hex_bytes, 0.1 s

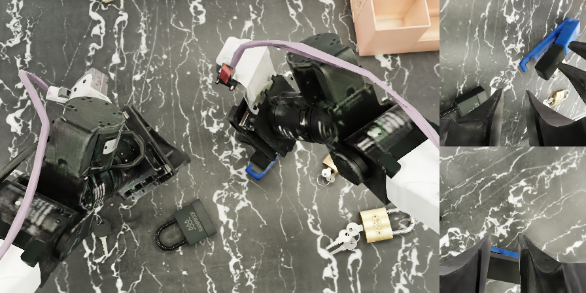R 38 650 192, -69 67 29, 43 6 90, 28. L -58 641 141, 40 75 53, 72 -61 33, 20. Camera 750, 1 97 24, 100 -1 0

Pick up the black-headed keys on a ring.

81A7E581982385F737B1A8027CA7E38547EA822C4F
